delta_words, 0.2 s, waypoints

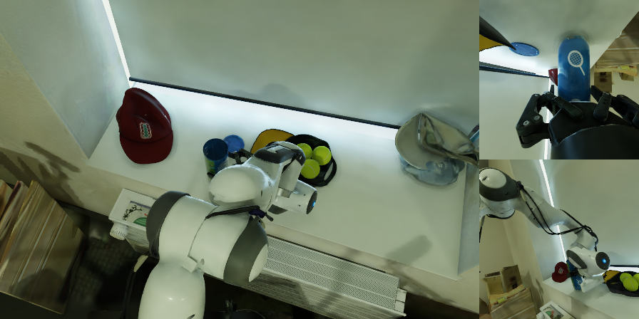R -70 1173 594, -77 37 52, -56 0 -83, 88. Camera 1282, 0 89 46, 100 0 0

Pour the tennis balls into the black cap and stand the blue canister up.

R right 10 up 8 near 13 tipaway 0 open 1
